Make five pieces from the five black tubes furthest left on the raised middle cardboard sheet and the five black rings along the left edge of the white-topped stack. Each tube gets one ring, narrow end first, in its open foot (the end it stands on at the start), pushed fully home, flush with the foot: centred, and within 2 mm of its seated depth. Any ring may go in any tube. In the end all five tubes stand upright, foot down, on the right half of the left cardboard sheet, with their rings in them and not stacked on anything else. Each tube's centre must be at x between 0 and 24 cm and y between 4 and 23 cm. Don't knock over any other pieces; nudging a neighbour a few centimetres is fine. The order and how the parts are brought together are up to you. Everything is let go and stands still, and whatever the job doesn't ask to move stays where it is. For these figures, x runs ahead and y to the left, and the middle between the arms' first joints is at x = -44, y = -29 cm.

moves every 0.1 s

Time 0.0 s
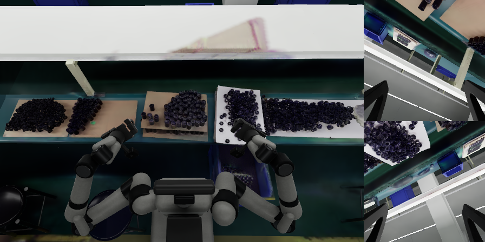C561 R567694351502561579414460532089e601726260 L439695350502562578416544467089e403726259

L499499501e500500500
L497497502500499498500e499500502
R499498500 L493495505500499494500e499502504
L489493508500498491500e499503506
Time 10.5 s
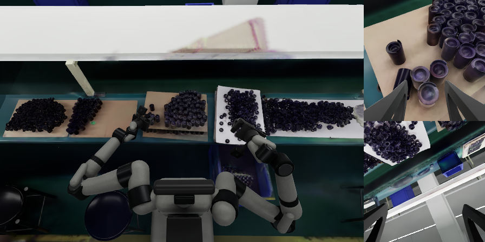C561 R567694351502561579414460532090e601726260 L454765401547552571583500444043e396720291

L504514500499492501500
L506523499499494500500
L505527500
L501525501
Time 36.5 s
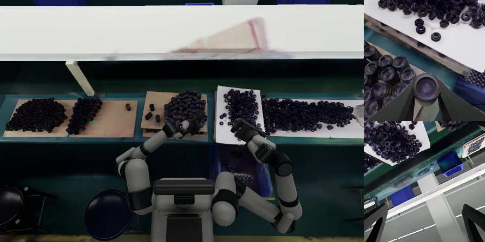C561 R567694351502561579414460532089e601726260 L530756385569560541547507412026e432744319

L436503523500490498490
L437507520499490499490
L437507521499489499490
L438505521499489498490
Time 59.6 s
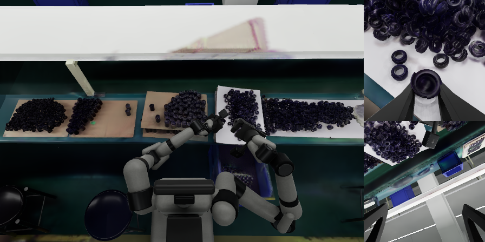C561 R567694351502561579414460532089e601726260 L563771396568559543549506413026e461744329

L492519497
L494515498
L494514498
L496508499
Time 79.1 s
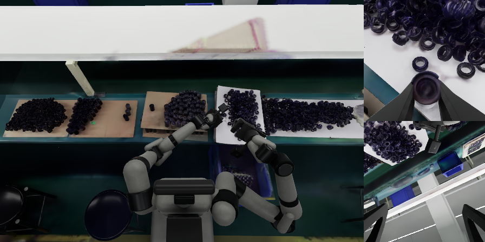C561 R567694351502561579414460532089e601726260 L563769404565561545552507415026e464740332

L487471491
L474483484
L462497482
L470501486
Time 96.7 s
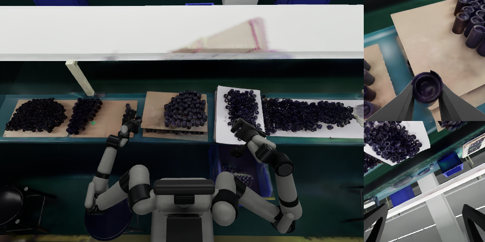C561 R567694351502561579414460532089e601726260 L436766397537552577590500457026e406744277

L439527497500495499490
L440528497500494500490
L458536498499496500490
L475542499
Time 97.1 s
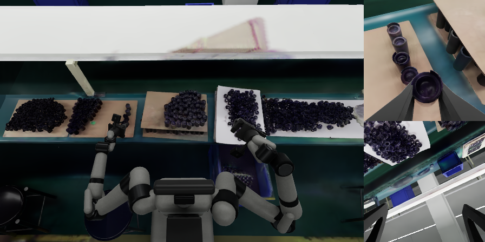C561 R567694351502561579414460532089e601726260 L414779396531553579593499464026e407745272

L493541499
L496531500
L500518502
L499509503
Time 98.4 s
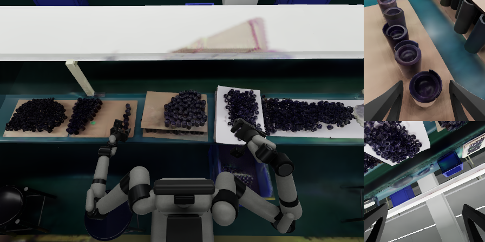C561 R567694351502561579414460532089e601726260 L413792396531553579593500463053e408746272

L499485497
L499465493
L499453488
L495452479
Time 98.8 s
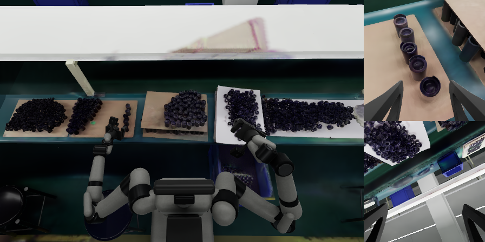C561 R567694351502561579414460532089e601726260 L410776393530552580593501464053e407745268

L494461469
L495479473
L499489482
L503497491
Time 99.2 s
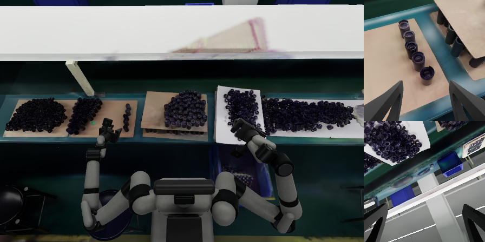C561 R567694351502561579414460532089e601726260 L407767384530553579593501464053e408744261

L502498497
L503498500
L503498500
L503498500
L503498500
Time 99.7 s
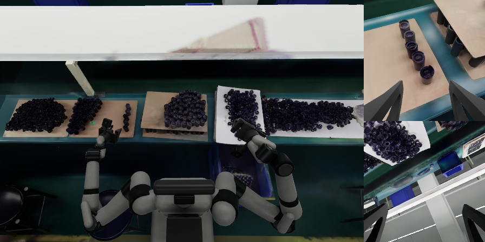C561 R567694351502561579414460532089e601726260 L407766384530553579593501464053e408744260

L502499500
hold
hold
hold
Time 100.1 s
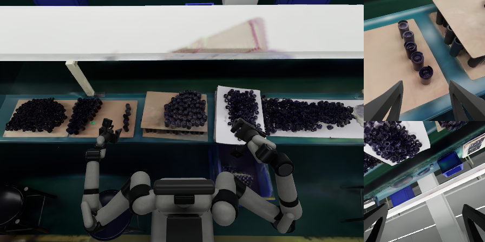C561 R567694351502561579414460532089e601726260 L408766384531553579593501463053e408744260

hold
hold
hold
hold
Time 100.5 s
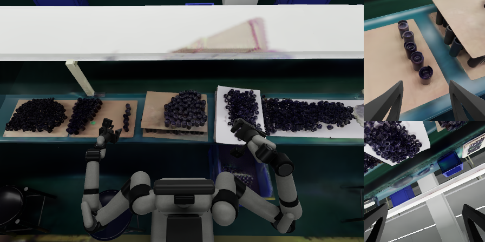C561 R567694351502561579414460532089e601726260 L408766384531553579593500463053e408744260

hold
hold
hold
hold
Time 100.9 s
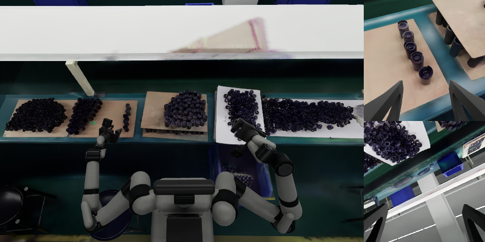C561 R567694351502561579414460532089e601726260 L408766384531553579593500463053e408744260

done
